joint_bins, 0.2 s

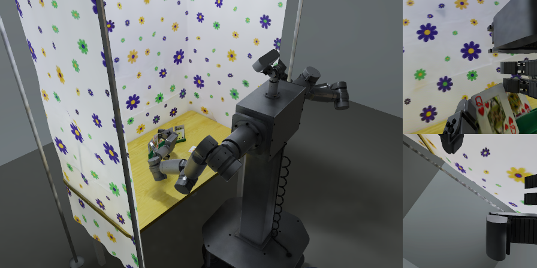R joints -157 40 -64 128 27 75 151, 339 -504 421, 94 -1 -33, -33 -1 -94, 124, tips -60 -29 152, -103 -169 146, -78 -190 142, -6 -90 64. L joints -117 -99 -106 39 -67 -70 37, 628 93 121, 97 23 -3, 23 -95 20, 59, tips -57 76 134, -70 147 128, -43 163 129, -11 105 33. Camera -549 1265 1280, 49 -67 -56, -81 -59 0

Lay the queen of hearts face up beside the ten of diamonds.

128 128 128 128 128 128 128 255 128 128 128 128 128 128 128 128 128 128 128 128 139 123 134 152 133 125 101 117 128 128 128 128 128 128 128 128 128 128 128 128
